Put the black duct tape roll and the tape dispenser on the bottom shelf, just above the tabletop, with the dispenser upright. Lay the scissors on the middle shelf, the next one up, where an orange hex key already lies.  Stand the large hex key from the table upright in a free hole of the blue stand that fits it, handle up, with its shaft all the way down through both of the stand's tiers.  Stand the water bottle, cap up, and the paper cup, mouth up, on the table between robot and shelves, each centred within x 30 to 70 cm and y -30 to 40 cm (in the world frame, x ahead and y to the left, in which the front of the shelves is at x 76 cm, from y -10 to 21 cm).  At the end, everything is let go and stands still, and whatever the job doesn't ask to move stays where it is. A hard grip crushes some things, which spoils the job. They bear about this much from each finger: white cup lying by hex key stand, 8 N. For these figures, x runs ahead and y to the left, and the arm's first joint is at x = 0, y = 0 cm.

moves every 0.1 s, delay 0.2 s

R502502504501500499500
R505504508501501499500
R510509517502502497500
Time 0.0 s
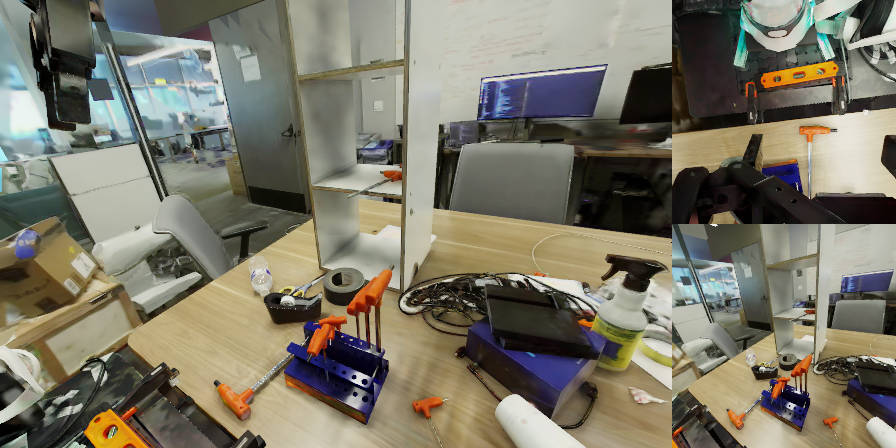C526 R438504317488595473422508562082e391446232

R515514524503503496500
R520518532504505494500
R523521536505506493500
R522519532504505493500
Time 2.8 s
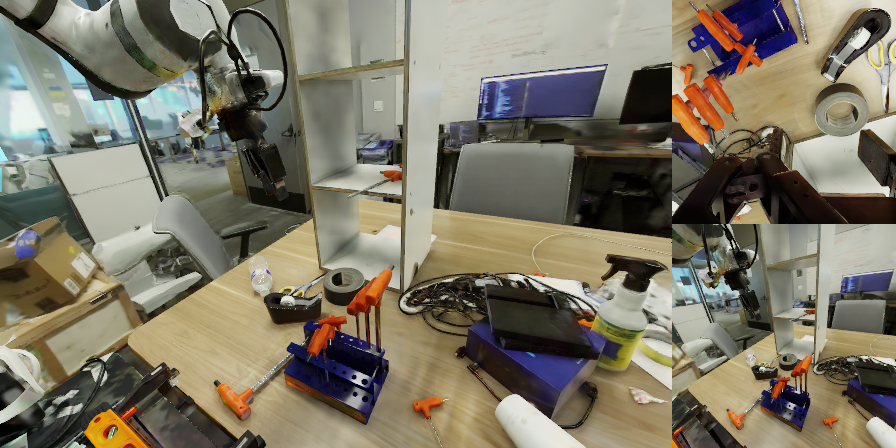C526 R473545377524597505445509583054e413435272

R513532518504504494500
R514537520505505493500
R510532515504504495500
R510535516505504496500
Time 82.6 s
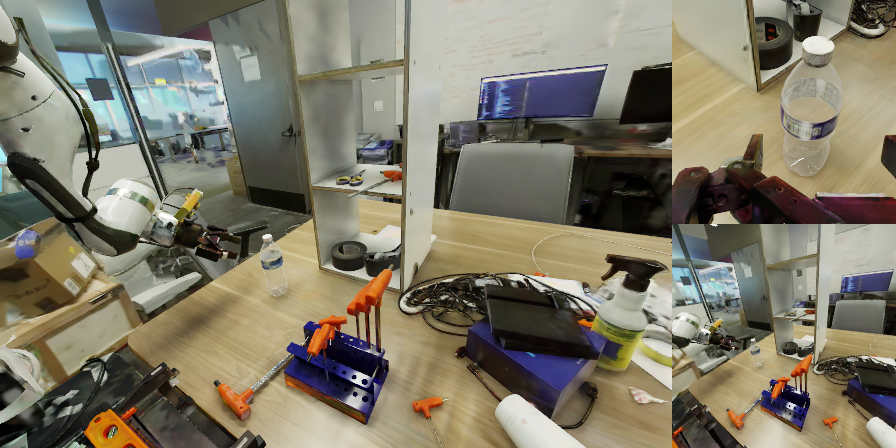C526 R425594419584551520521503402082e389471328

R505505456499513523461
R508510455500514525464
R508512454500514526473
R507512454500514527482
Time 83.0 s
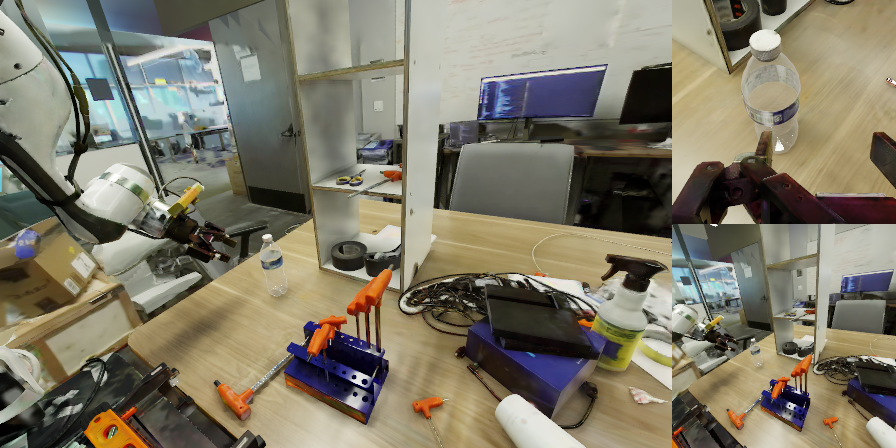C526 R426594408574566511510505401061e395462322

R505511454500514527490
R504510455501514526500
R504509456501514526500
R504510454501515525500
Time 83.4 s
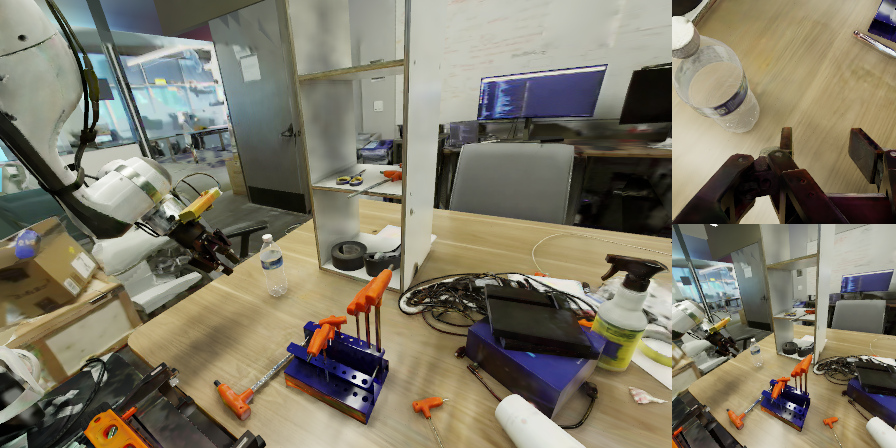C526 R428598396555583503496506400042e405455318

R504511453501515525500
R505511452500516522500
R506511451500516520500
R505508461500514516500
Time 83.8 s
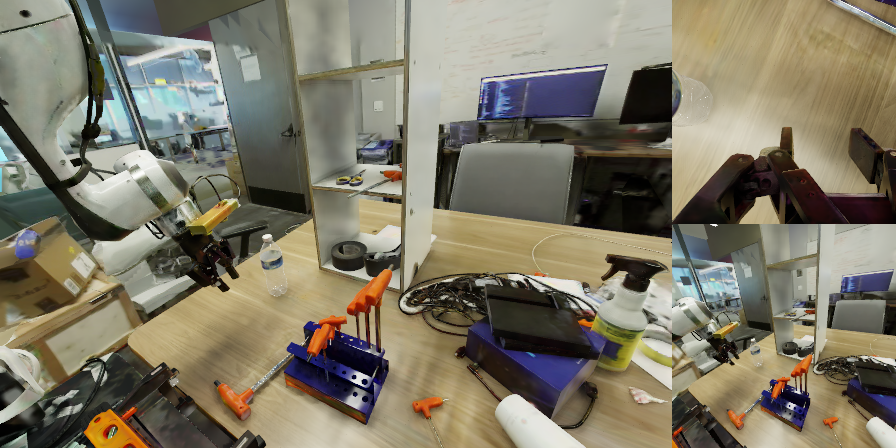C526 R430603381532595497480503402042e414450313

R505508461500513514500
R505509461500514513500
R505510460500514512500
R507511458500515511500
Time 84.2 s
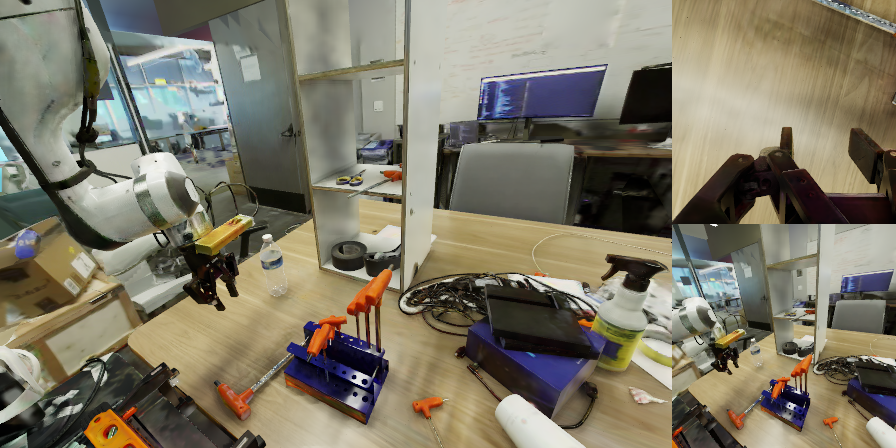C526 R431606371519598493469499405042e419448310

R508511456499516510500
R509511455499516510500
R507507469500512508500
R507506472500511507500
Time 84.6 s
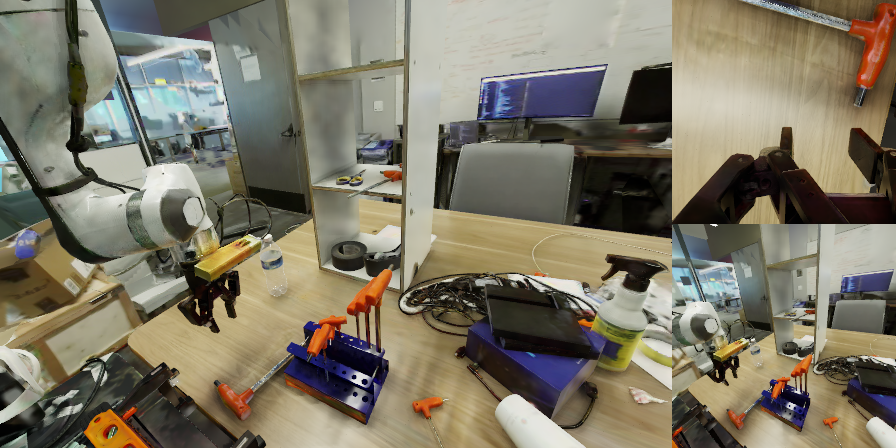C526 R433611357507599490457494410042e424447308

R506505476500511506500
R506506476500511506500
R506505480500510505500
R506504483500508504500
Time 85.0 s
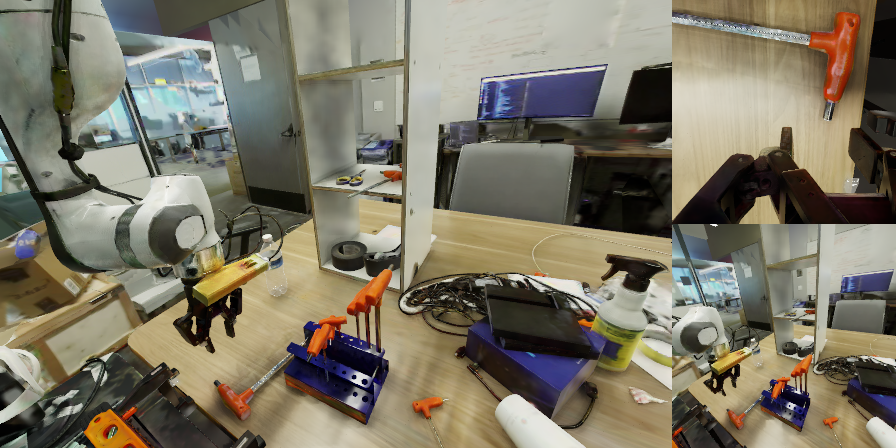C526 R435613347499599489448490415042e429447307

R506504487500507504500
R505504489500507503500
R505504491500506503500
R504504492500506503500
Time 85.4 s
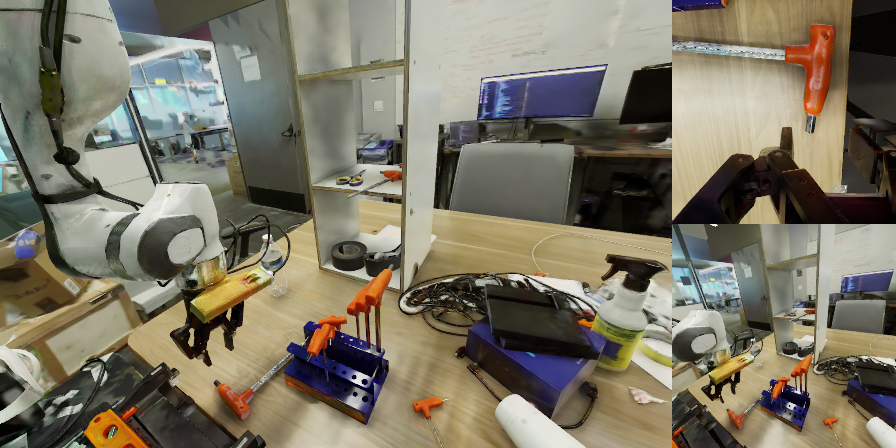C526 R435614343496599488445488417042e431447306

R504504493500506503500
R504504494500506503500
R504504496500505502500
R504504498500504502500
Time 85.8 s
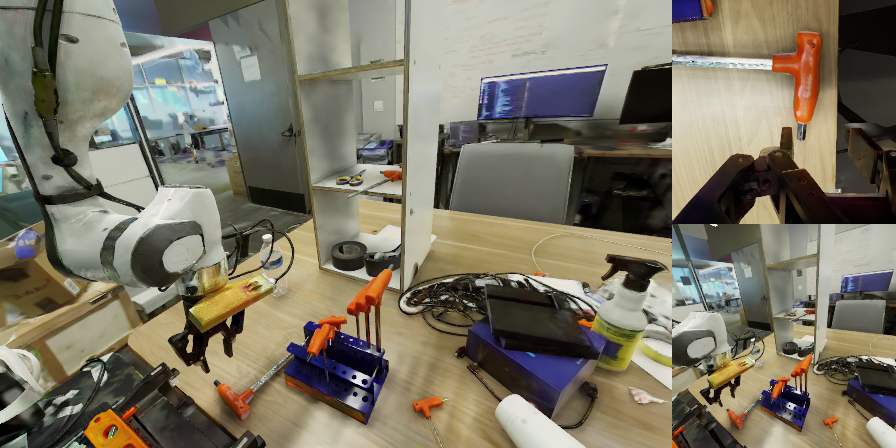C526 R436615340493599488442487419042e433447305

R503504501500503501500
R502503502500503501500
R502503503500503501500
R502503503500503501500
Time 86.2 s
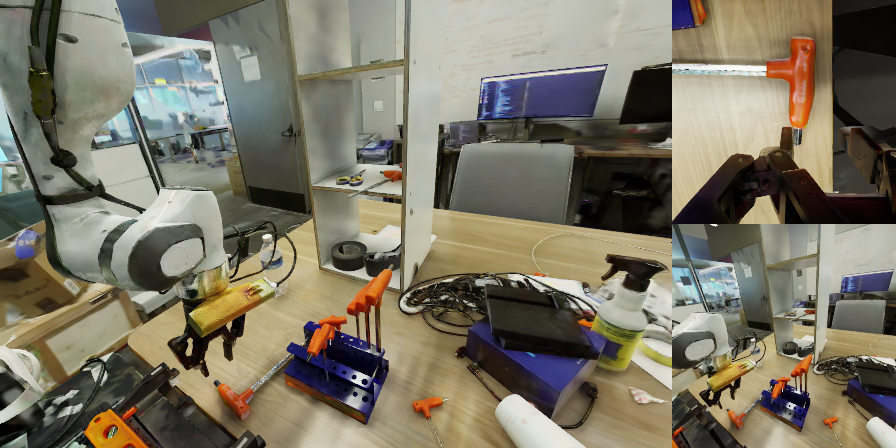C526 R436615338493599488442486420042e434447305

R502503503
R502503503
R502503503
R501503503
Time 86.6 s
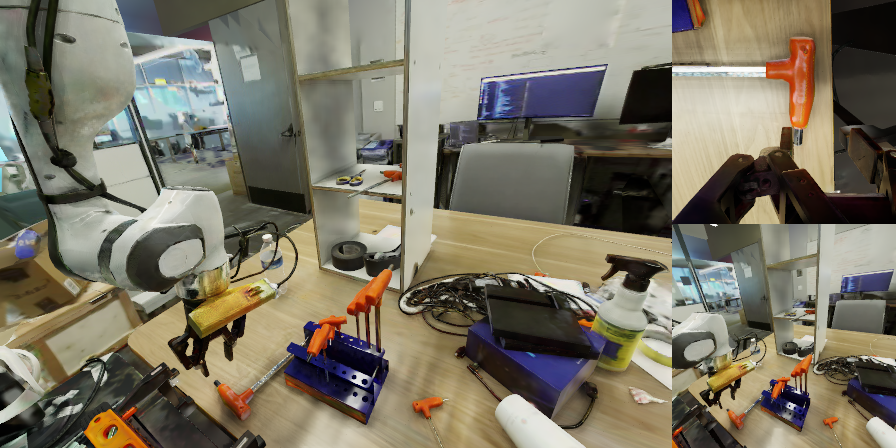C526 R437615338492599488440486421042e434447305

R501502503
R500501502
hold
hold
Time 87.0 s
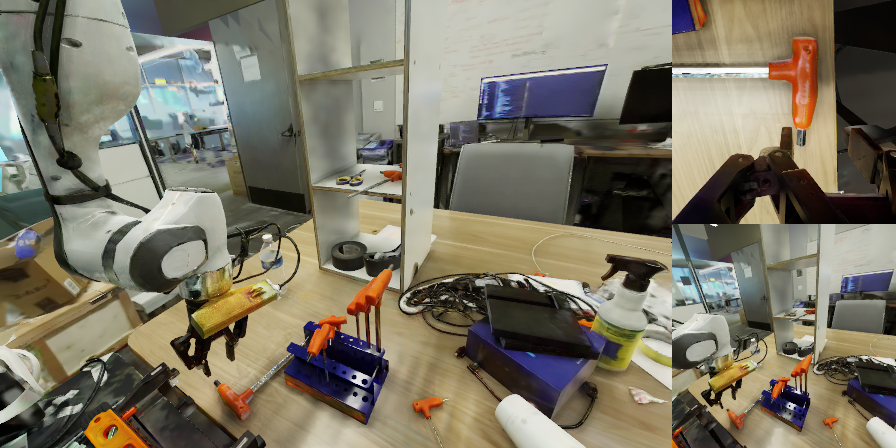C526 R437616339491599488440486421042e435448306

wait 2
R502505498
R503511498
R503525496
R504535495
R503536495
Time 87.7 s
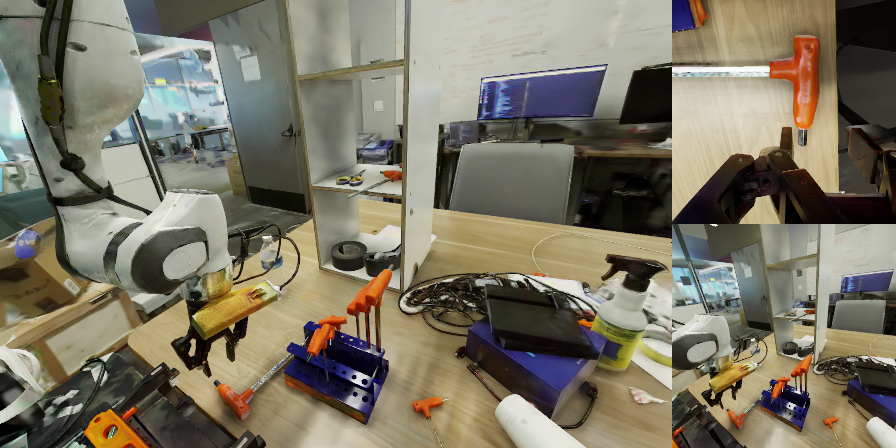C526 R437618339491599489440486422042e437450308

R501536496
R500532498
R500528499
R500523500
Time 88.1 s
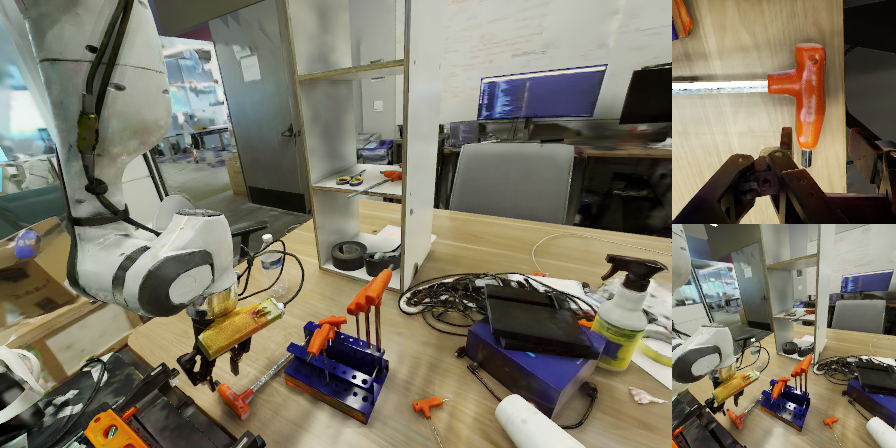C526 R437627337490599489439485422042e440456315

R501517500
R502514500
R502512500
R502511499
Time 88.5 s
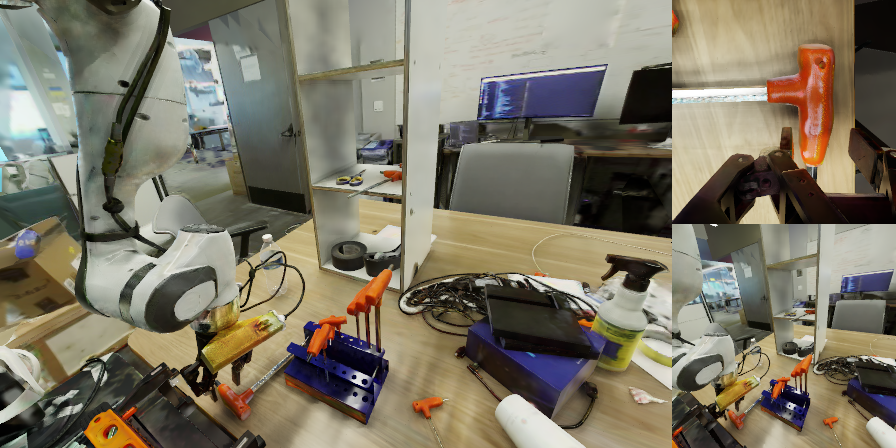C526 R437633337490599489439485422042e442462321

R501511499
R501509499
R502508499
R502507499
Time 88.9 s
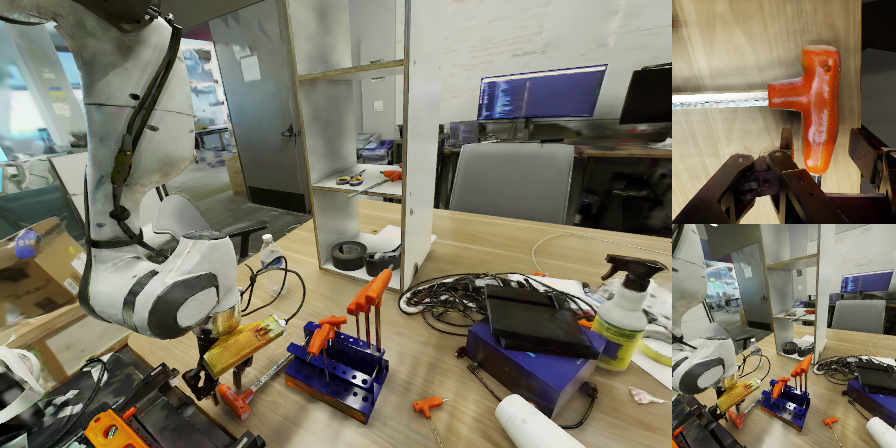C526 R436635337490599489439485422042e443465323

R502505500
R502504500
R502502500
R502501500
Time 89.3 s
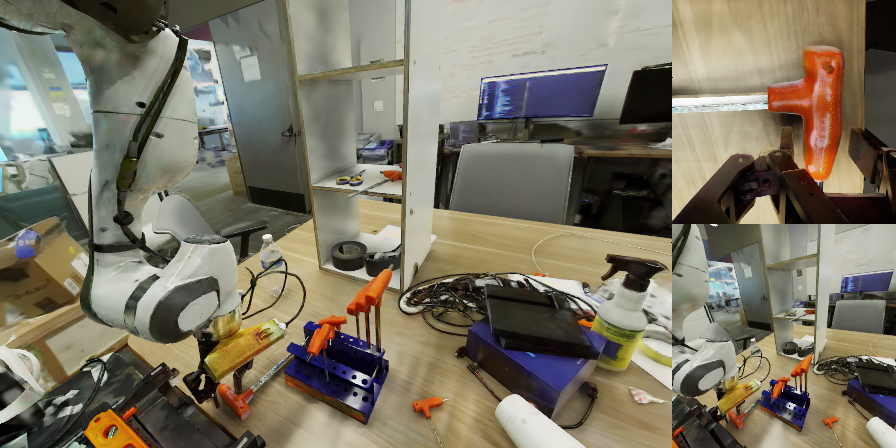C526 R436637337490599489439485423042e443466324

R502501499500498499460
R502501499500498499460
R502501499500499499461
R501501500500500499470
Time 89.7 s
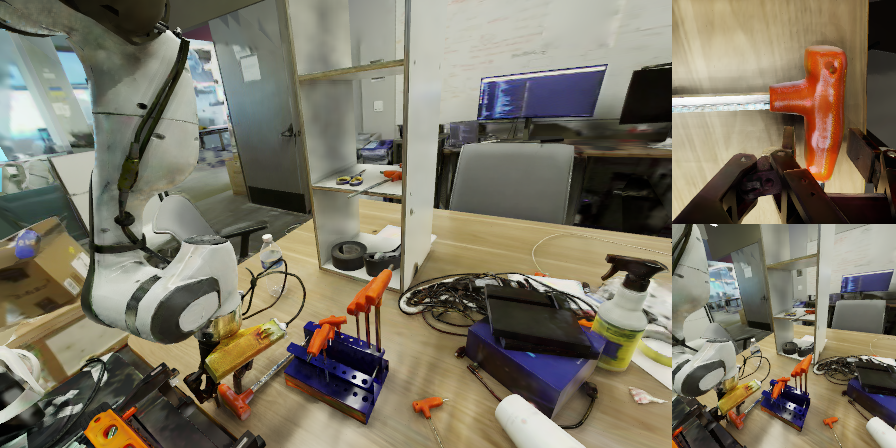C526 R437637337490599489440485422031e443466324

R500500500500501499473
R500500500500501499473
R500500500500502499473
hold
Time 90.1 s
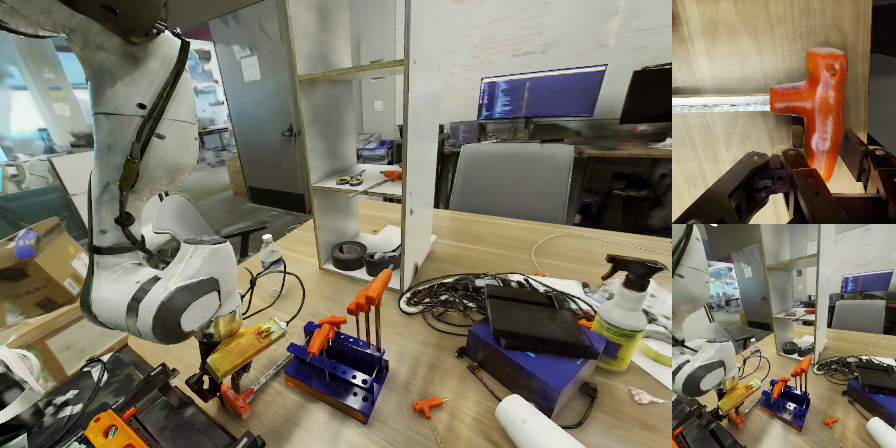C526 R437637337491599488441485421027e442466325

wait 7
R500497499
R499494499
R499484498
R499475498500501500490
R500459495498500500490
R500445492496498499490
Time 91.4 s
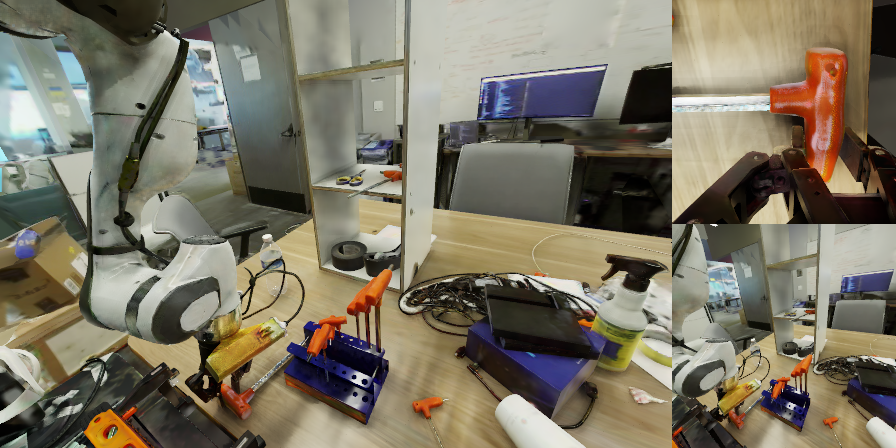C526 R437636337492599489441486421027e441464323

R502428488492495499490
R503417485490492498490
R505410481487489498490
R503429482491491498490
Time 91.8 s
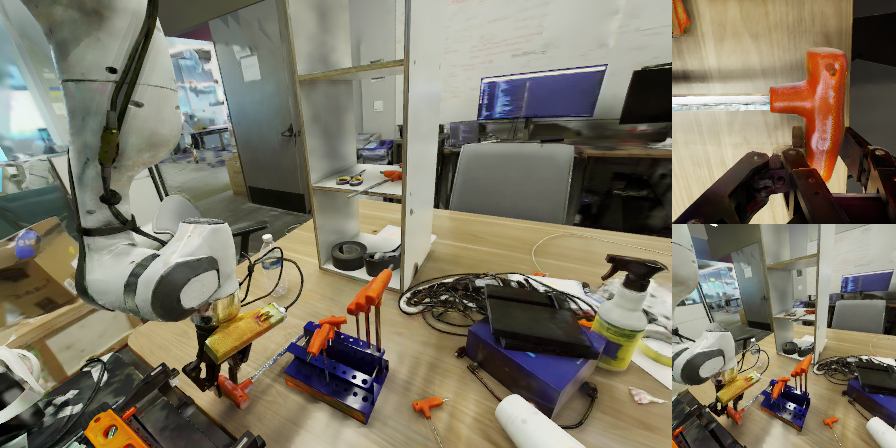C526 R438625336492598482445480419027e437455314

R504429479490489497490
R502451481493492498490
R500467484495494499490
R499480488498497499490
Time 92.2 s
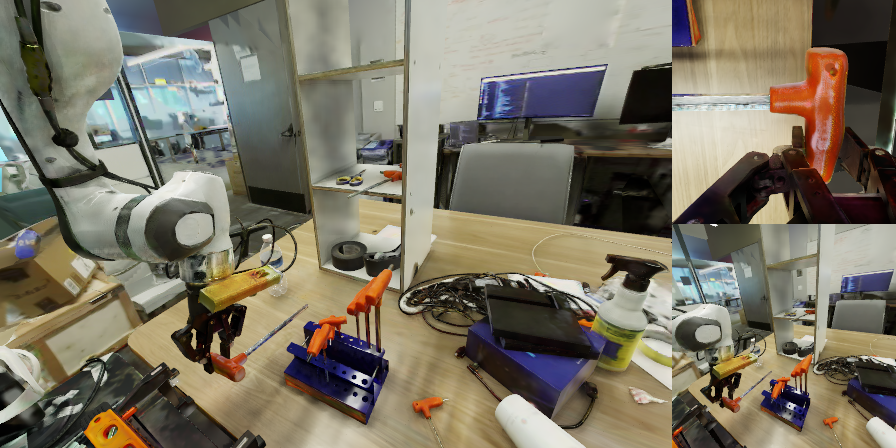C526 R440606333496596471452473416027e429443299

R498488489
R498491491
R499491492
R499491495
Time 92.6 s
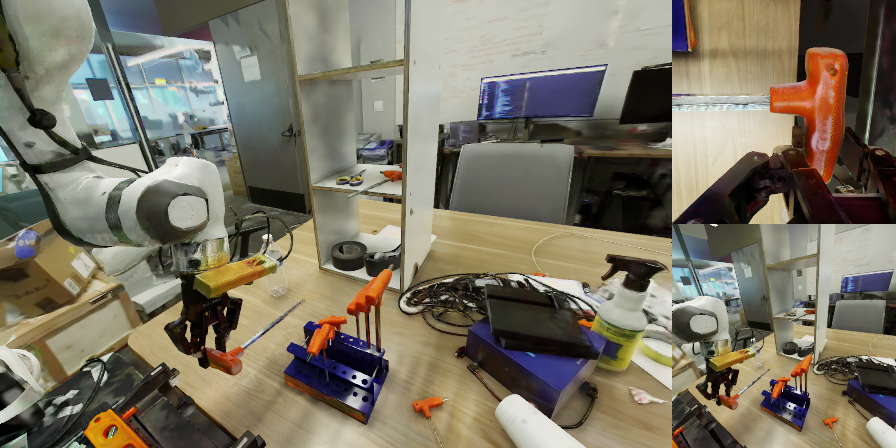C526 R440604332497595470454472416027e426440294

R500492497
R501495498
R501497499
hold
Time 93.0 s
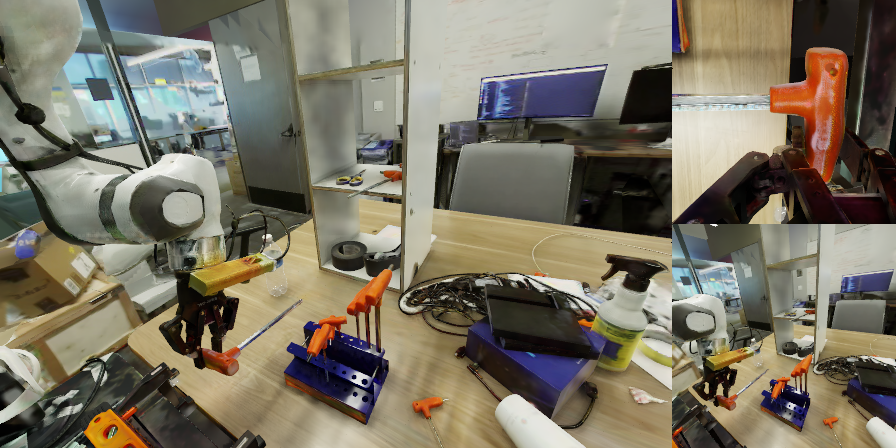C526 R439601331498595469455472415027e425439291

R501502500
R501502501
R501502501
R501502501
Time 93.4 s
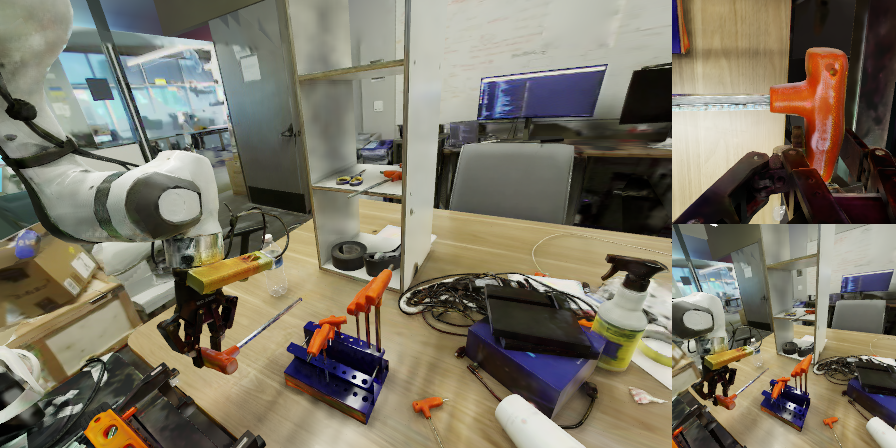C526 R439601330498595470454472415027e425439290

R500502501
R500502501
R500502501
R500502501
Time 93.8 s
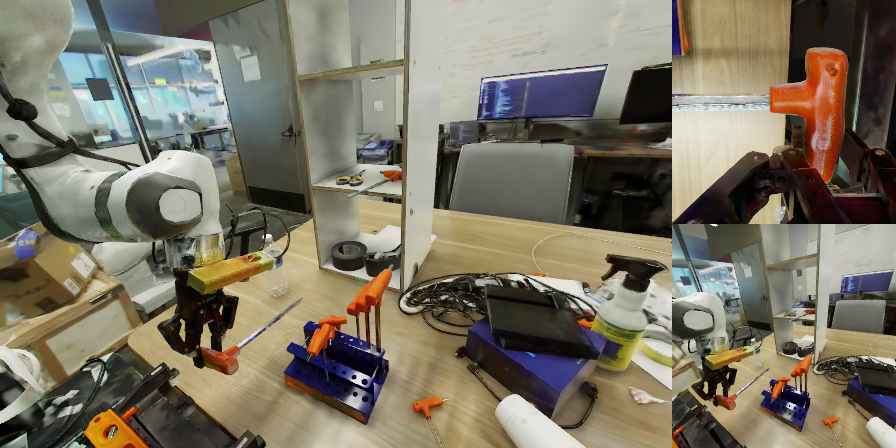C526 R440601330498595469454472416027e425439290

R500502501
R500502501
R500502502
R500501502
R501501503
R501501503
R500500502
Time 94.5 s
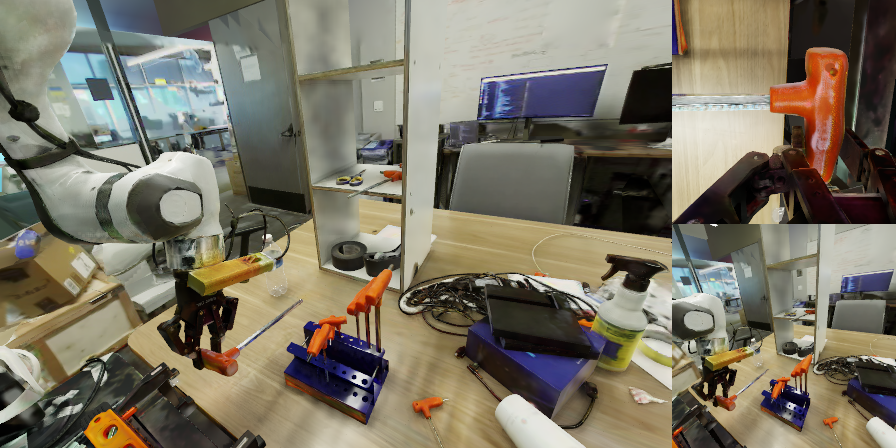C526 R440601330498595469455472416027e425439291

hold
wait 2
R504479494494494499490
R508457488488489499490
R511437484484484498490
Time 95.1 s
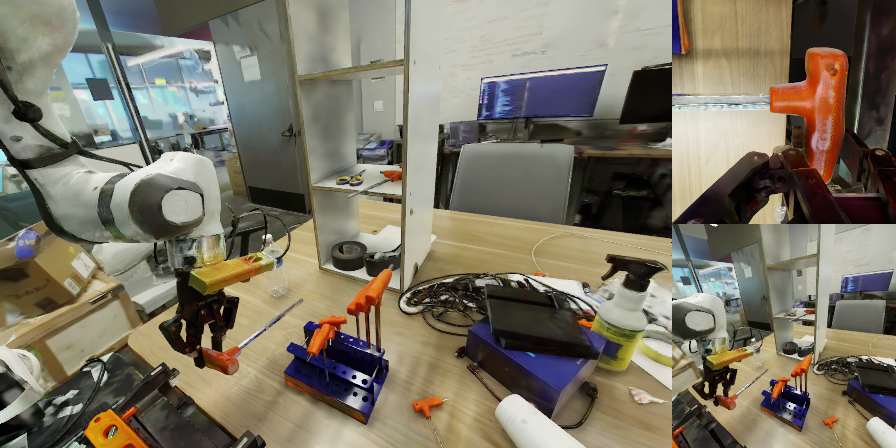C526 R440601330498595468456471415027e424439289

R513423484483482497490
R513418482483481496490
R512417480483481496490
R512422480482481497490
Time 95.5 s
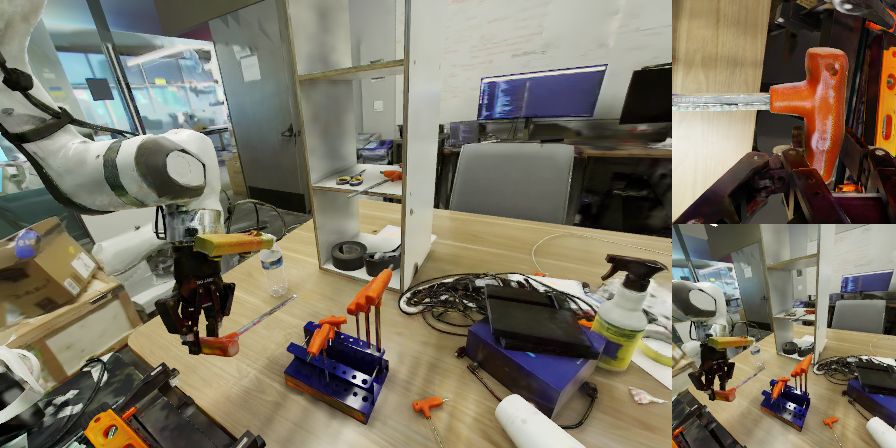C526 R445581325508586449471453416027e419436281

R513427480481482497490
R515436483480484497490
R518443486479486496490
R521452489477488496490
